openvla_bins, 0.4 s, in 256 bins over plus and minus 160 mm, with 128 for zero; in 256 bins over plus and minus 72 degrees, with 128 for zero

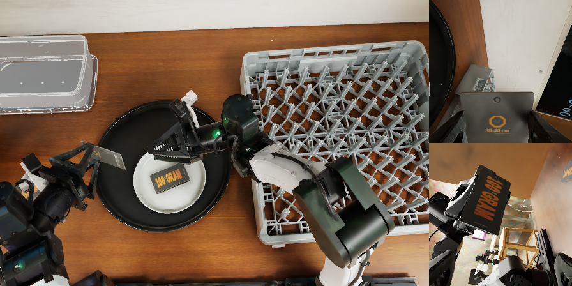R -117 19 724, -96 26 -7, -3 18 98, 78. L -244 27 700, 38 -71 60, 1 -64 -77, 49. Camera 900, -2 -37 -93

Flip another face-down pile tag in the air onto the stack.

123 157 107 112 127 121 213 164 151 116 142 139 145 126
